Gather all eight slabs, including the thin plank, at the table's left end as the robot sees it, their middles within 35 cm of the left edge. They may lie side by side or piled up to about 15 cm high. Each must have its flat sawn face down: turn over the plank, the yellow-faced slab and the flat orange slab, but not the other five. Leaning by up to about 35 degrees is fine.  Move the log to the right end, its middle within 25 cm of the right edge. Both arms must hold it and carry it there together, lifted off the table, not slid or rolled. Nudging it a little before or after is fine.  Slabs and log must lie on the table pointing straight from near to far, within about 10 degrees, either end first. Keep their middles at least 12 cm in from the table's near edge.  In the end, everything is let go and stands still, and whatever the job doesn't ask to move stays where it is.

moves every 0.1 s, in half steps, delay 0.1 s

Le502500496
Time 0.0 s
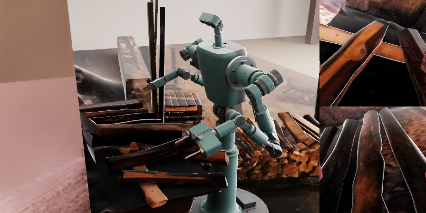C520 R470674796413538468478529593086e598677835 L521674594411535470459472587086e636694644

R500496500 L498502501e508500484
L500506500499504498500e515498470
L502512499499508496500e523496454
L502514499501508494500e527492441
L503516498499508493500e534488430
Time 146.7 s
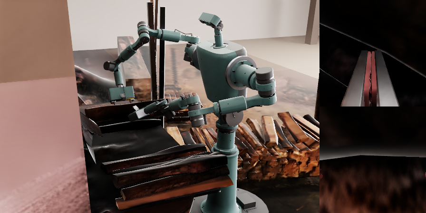C520 R446699774519584450406500465087e477585788 L457699745436554555565499576000e538640643

R500500500500500500500 L500500500500500500500
R500500500 L500500500500500500500
R503500495 L505502503
L506500498
Le500500497
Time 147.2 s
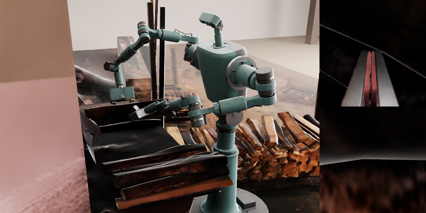C520 R446700774519585451406501465087e477585788 L458698745437554555565499576000e538640643

hold
hold
R504498492
R506496488496496501500
R507496487496496501500
R506498485
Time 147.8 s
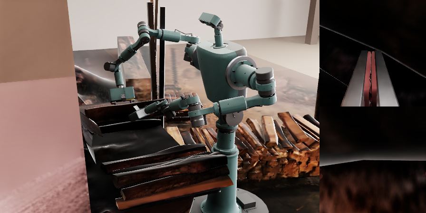C520 R447700773519585450406501465087e477585787 L458699745437554555565499576000e538640643

R506498485
R508498484
R508498484
R508496484
R506496485
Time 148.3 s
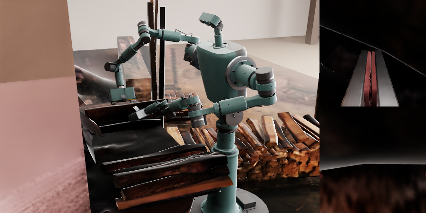C520 R447700772519585451406500465087e478585786 L458699744437555555565499576000e538640642

R508498484
R506496485
R504496489
R504496492
R505496491 L501498504
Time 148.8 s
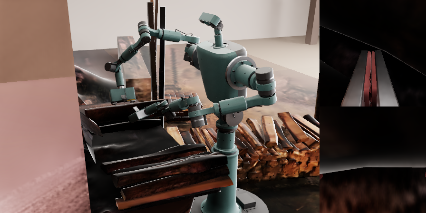C520 R448700771519585451406500465087e478585785 L457700744436555554564499577000e538640642

R505496491 L501498504
R504496492 L501498502
R505498491 L501496502
R504498489 L501496504
R504496492 L500498503
R504496492 L502498503
R504494492 L502494503
R505494491 L501492504
R504492489 L499492506
R504490489 L498490507
R506486488 L499486508
R506484488 L501484507
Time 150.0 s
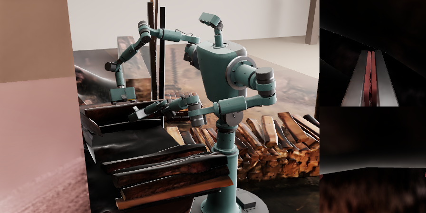C520 R448699771518585451406500465087e479584785 L457699743436555554564499577000e538640642

R505480491 L500474520e495482509
R503478498 L496448544502506503500e491466527
R501482504 L493434569505508506500e492456547
R499488508 L486430585502508506500e490444574
R500500500 L500500500500500500500
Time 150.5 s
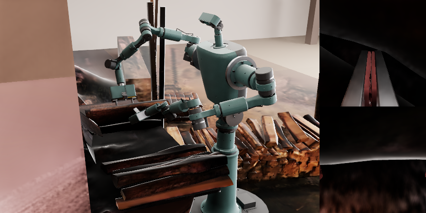C520 R449694769520584449407500464087e480581785 L459700740437555555564497577000e538642638

R500500500 L500500500
R498498504 L497516487
L501508489
L501502494
L499500498
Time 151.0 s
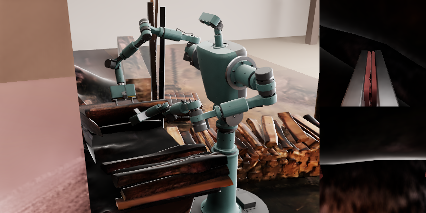C520 R449694769520584449407500463087e480581785 L459701739437555555564497577000e539643636

L499500498
hold
hold
hold
R497506500 L500490497
R494514499 L499478496
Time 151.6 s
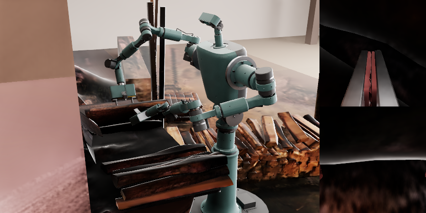C520 R449694769520584449407500463087e480581785 L459701738437555554564497577000e539643636

R494516499502498499500 L492472496509508511500
R494516499 L486470501516516523500
R494516499 L493492498510508513500
R493516501
R496508501
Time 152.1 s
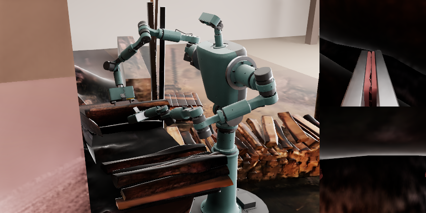C520 R447698769521584450407500462087e478585785 L457696737435546561568499573000e542649631

hold
hold
hold
L500500503
L498500504
L498500504
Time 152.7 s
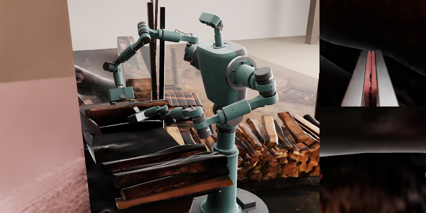C520 R447699769521584450407500462087e478585786 L457696737435546561568498573000e542649631

L498498504
L499498506
L498500504
L498502504
L497500505
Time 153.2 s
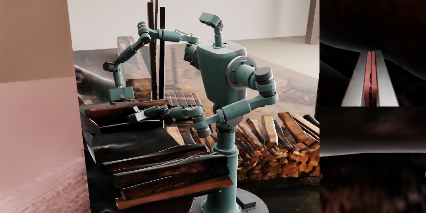C520 R447699769521584450407500462087e478585786 L457696738435546561568499573000e542649633

L497500505
L499500506
L499500506
L498500504
L500500500
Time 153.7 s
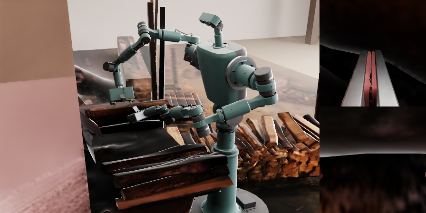C520 R447699769521584450407500462087e478585786 L456696739435546561568499573000e541649634

L500500500
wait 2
R502500496
R503500490
R504500489
R504500489
R504500489
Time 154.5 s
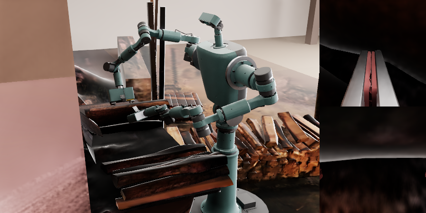C520 R447699768521584450407501463087e478585785 L456696739435546561568498573000e541649634

R506500488
R506498488
R504498489
R504498492
R504498492
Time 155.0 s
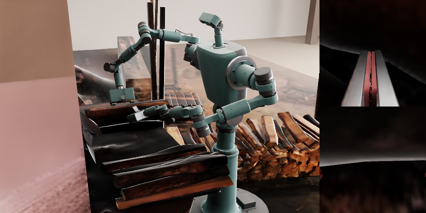C520 R447700768520585451406502465087e479585784 L456696739435546561568498573000e541649634

R504498492
R505498493
R503498495
R502498493
R504498492
R504496492
R504496492
R504498492498500501500
R504498492
R505498491497502500500
R505498491
R502496493
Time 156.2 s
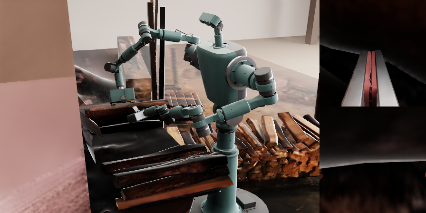C520 R447700767519585451406501466087e479585783 L456696739435546561568498573000e541648634

R502496493
R504496492
R504496492
R504498492
R504498492
R504496492
R504494492 L500498503
R504494492 L500496503
R505494491 L501494504
R505492491 L501494504
R505494491 L500496503
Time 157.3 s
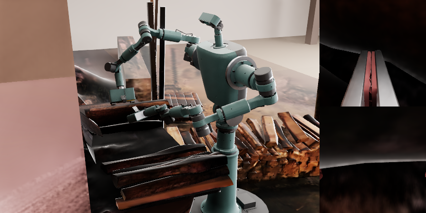C520 R447700767518585451406501466087e479584783 L456696739435546561568499574000e541648634

R505496491 L500496503
R504496492 L500496503
R504496492 L500496503
R505496491 L501496504
R505494491 L500498503
R504496492
R505496493 L502496503
R505496491 L501494504
R504496489 L502494506
R504496489 L502494506
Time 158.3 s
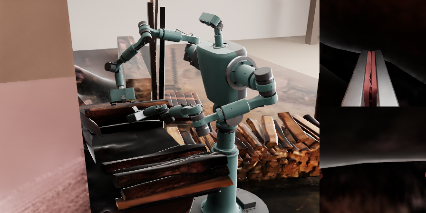C520 R447700767518585451406501467087e479584783 L456696739435547560567499574000e541648634

R506496488 L501492507
R505496491 L501494507
R505496491 L502494506
R504496489 L502494506
R505494491 L502494506
R505494491 L502496506
R505496491 L501496504
R505496491 L502494506
R504496489 L502494506
R504494489 L501496504
R507494489 L502494506
R506492488 L502492506
R506490488 L502490506
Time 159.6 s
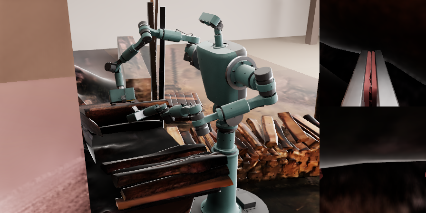C520 R447700767518586452405501467087e479584783 L455696739435547560567499574000e541647635

R506490488 L501490507
R506490488 L501490507
R507488489 L502488509
R505488491 L502488509
R505488491 L502488509
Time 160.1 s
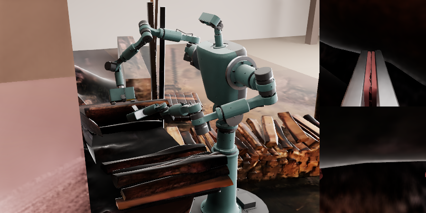C520 R447699767517586452405501468087e480583783 L455694739435547559567499574000e540646635

R505486491 L502486509
R505486491 L502486509
R505486491 L502486509
R505486491 L502486509
R507488489 L502490509
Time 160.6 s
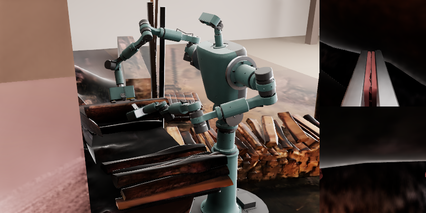C520 R447696768518586452405501468087e480582783 L455692740435547559567499574000e539644635

R507492489 L502492506
R506494488 L502494506
R506494488 L502494506
R507496489 L502494506
R506496488 L502496506
R506494488 L503496508
R507494489 L502494506
R507494489 L502494506
R506494488 L502494506
R506494488 L502494506
R507494489 L502494509
R507494492 L501494512
R505494496 L502494516
R504494499496496501500 L502494519
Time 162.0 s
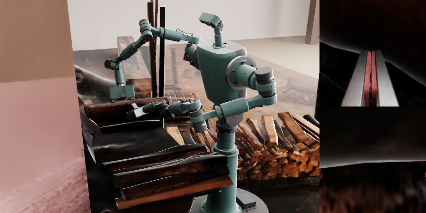C520 R447696769517586452405501468087e480581784 L455692741434547559567499575000e539643636

R505494503494496499500 L502494522
R504494505494496499500 L500496523
R503494508 L500496526
R504494505 L501494524
R506494498 L502494516
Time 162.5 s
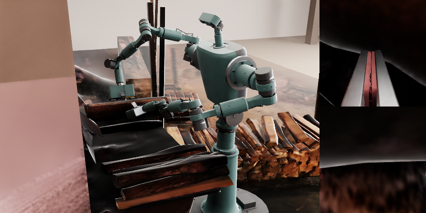C520 R446696773517586452405501468087e479582786 L454692745434547559567499574000e539643640

R506494498 L501494514
R504494499 L500494520
R504496499 L502496519
R506496498 L502496516
R506494498 L502494516
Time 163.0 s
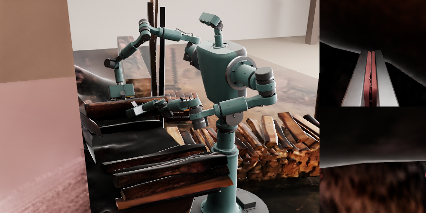C520 R445696776517586452405501468087e478582788 L454692748434547559567499574000e539643643

R506494498 L501494517
R505494496 L501494514
R506494495 L503496513
R506494495 L503496513
R506494495 L503494513
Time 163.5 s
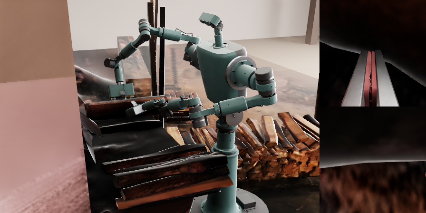C520 R445696778517586452405501468087e478582789 L453692750434547559567499574000e539642646

R506494495 L503494513
R505494493 L501496514
R507494492 L501496512
R507494492 L503494510
R505494493 L501494512
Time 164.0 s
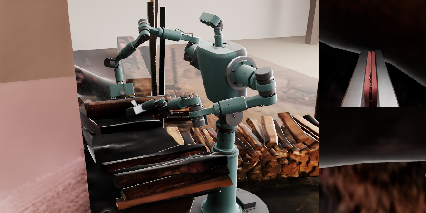C520 R445696779517586452405501468087e477582790 L453692751434547559567499574000e540642648

R506494495 L503496513
R506494495 L503496513
R505494493 L503496513
R505494493 L503494513
R508494491 L502494509
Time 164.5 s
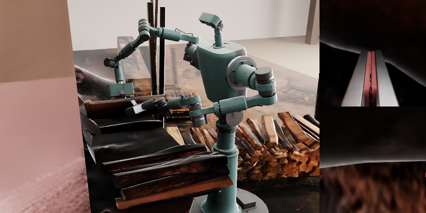C520 R445696781517586452405501468087e477582791 L453692753434547559567499574000e540642650

R507496489 L503496508
R506494488 L502496506
R506494488 L502496506
R506494488 L502496506
R507494487 L502494506
R509494488 L503494508
R507494489 L505496506
R506494488 L504496505
R506494488 L502496509
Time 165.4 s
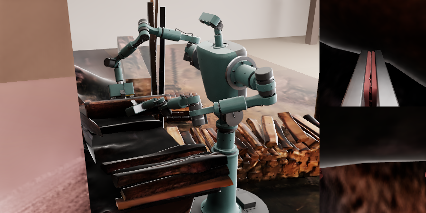C520 R445696781517586452405501467087e477582791 L453691753435547560567499574000e540642650

R505494491 L501496512
R505494496 L501494514
R504494499 L502496516
R506494501 L502496519
R504494502 L499494521
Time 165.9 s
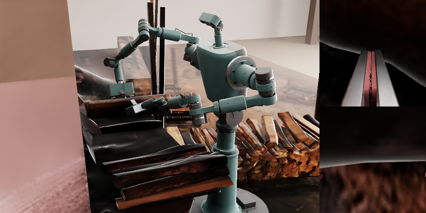C520 R444696783517586452405501468087e476583792 L452691755434547559567499574000e540642653

R503494498 L501496517
R505494496 L501494514
R506494498 L501496517
R506494498 L502496516
R505494496 L501496514
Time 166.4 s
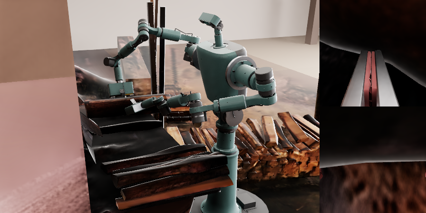C520 R444696786517586452405501468087e476583794 L451691758434547560567499574000e541641657

R503494498 L501496514
R505494496 L501494514
R506494495 L501494514
R505494493 L503496513
R505494493 L503496513
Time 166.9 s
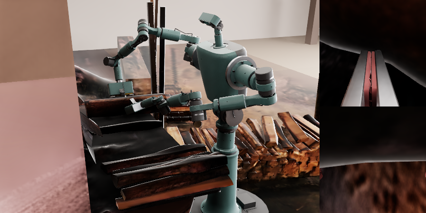C520 R443696788517586452405501468087e475583795 L451691760434547560567499574000e542640660

R505494493 L501496512
R505494493 L503496513
R505494493 L503496513
R505494493 L503496510
R505494493 L503496510
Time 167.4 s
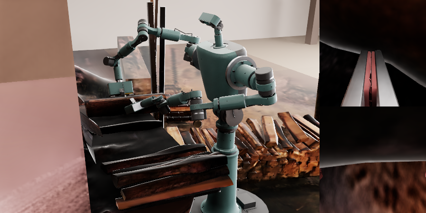C520 R443696790517586452405501468087e475584796 L451691762434546560567499574000e542640662

R505494493 L501494512
R505494493 L501496512
R507494492 L501496512
R505496493 L503496513
R505494493 L501496512
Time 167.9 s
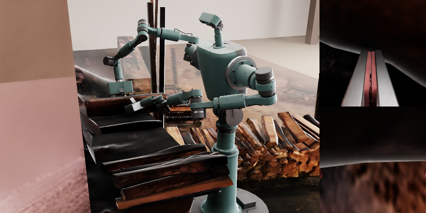C520 R442696791517586452405501468087e474584797 L450691763435547560567499574000e543639665

R505494491 L503496510
R506494488 L503494508
R506494488 L504496505
R506494488 L504496505
R506494488 L502496506
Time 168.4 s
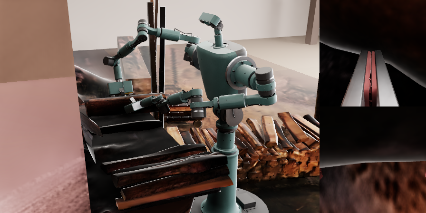C520 R442696792517586452405501467087e474584797 L450691764435546560567499574000e543639666

R506494488 L502496506
R506494488 L505496506
R507494487 L505496506
R507494487 L502496506
R506494488 L502496506
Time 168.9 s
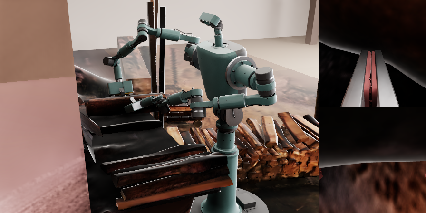C520 R442696792517586452406501467087e474584797 L450691764435546560567499574000e543639665

R506494488 L502496506
R506494488 L502496506
R506498488 L505500506
R506502488 L505504506
R506504488 L502506506
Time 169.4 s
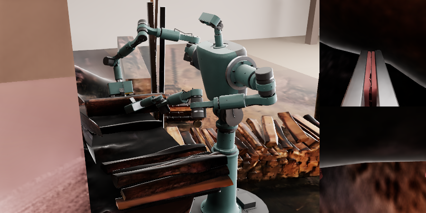C520 R443696792517586452405501467087e474584797 L450692764435546560567499574000e543639666

R506504488 L502506506
R506502488 L505506506
R506502488 L505504506
R506500488 L504504505
R504500489 L504504502
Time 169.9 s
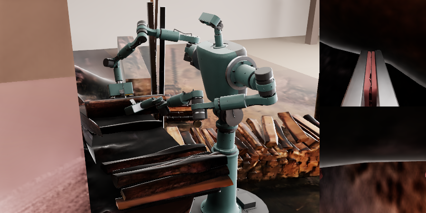C520 R443699792517586452405501467087e473586797 L451694763435546560567499574000e544641667

R504500492 L504504502
R504500492 L503504500
R502500493 L504504499
R502500496 L503504498
R500498500 L503504498
